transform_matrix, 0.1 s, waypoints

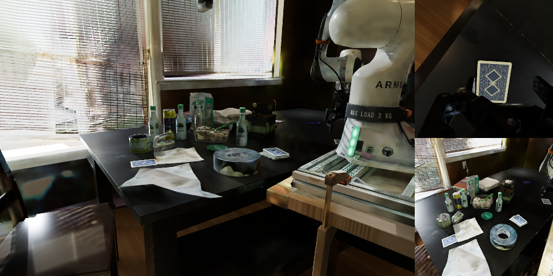R 199 -419 51, -3 1 -100, 87 49 -2, 87. Camera -184 778 309, 70 -67 -24, -70 -72 0
matrix: -0.491 0.871 -0.025 0.199 0.871 0.492 0.011 -0.419 0.022 -0.016 -1.000 0.051; gripper: 0.087

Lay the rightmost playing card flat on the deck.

matrix: -0.453 0.892 -0.007 0.202 0.892 0.453 0.004 -0.441 0.006 -0.004 -1.000 0.033
